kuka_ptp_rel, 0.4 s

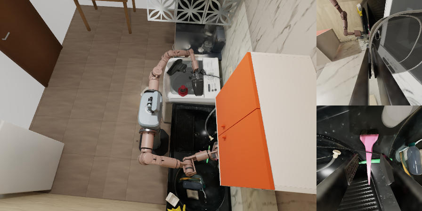R joints -22 87 60 -45 24 100 34, 626 -250 87, 17 -5 -98, -27 -96 0, 44. L joints 18 22 17 -41 -4 -98 39, 451 525 207, 28 -93 -22, 9 26 -96, 3. Camera 112 -526 1826, -4 39 -92, 100 9 0

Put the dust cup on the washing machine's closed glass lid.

R: PTP_REL {A1 -0.01, A2 -0.08, A3 0.00, A4 -0.04, A5 0.03, A6 -0.01, A7 -0.04}
R: GRIP(44.4)
L: PTP_REL {A1 0.42, A2 0.69, A3 0.33, A4 1.33, A5 -0.79, A6 -1.36, A7 0.08}
L: GRIP(40.0)
